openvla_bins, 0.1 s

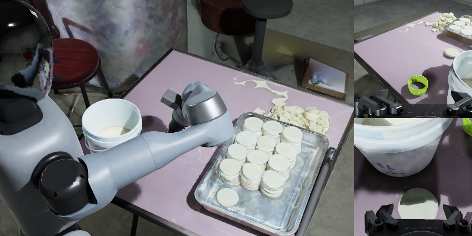R -56 100 1653, -40 55 73, 40 -61 68, 83. L -404 -164 1662, 79 28 54, 26 65 -72, 103. Camera 1243, 0 -74 -67

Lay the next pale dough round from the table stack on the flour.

128 128 128 128 128 128 207 128 128 128 128 128 128 255
